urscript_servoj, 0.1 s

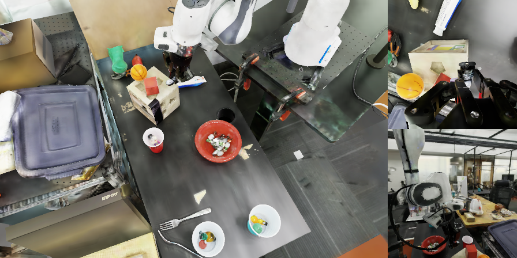R joints -16 24 -16 -145 -35 181 1, 417 -237 207, 12 -19 -97, -2 98 -19, 24. Camera 766 242 945, -31 -34 -89, -74 68 0
servoj([-0.2876, 0.4232, -0.2879, -2.5388, -0.6071, 3.1505, 0.0231])
rq_move(185)

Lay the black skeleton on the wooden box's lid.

servoj([-0.3614, 0.4101, -0.2494, -2.5223, -0.6507, 3.1562, -0.0892])
rq_move(254)
